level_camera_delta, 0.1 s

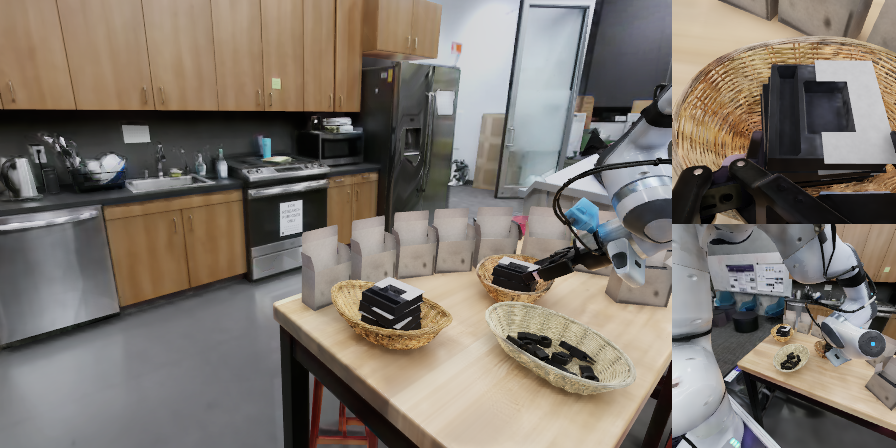R 450 360 770, -58 62 53, 67 0 74, 88. Camera 423, 0 31 95, 100 -1 0

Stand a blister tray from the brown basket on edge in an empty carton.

R499500500500500500497
